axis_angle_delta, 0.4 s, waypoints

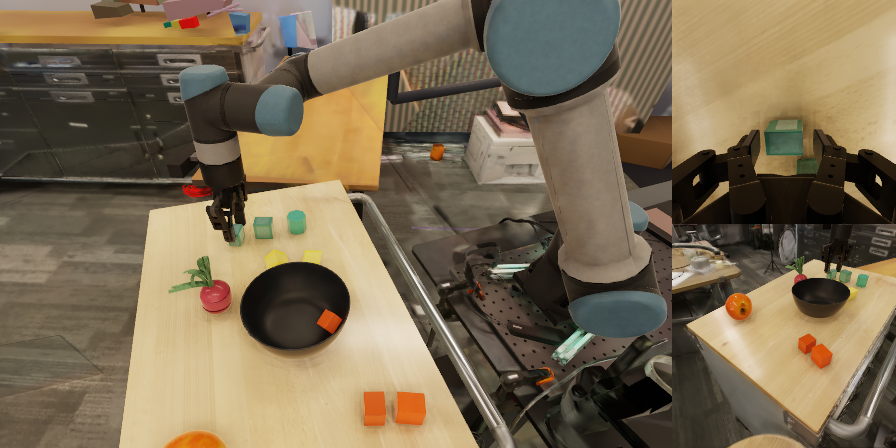R 629 -258 38, 1 9 -100, -44 -89 -9, 48. Camera 604 360 547, -22 -73 -65, -96 29 0

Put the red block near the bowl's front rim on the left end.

position: -0.6 2.0 5.4; rotation: -0.23 0.74 -0.64 4.5; gripper: 4.9
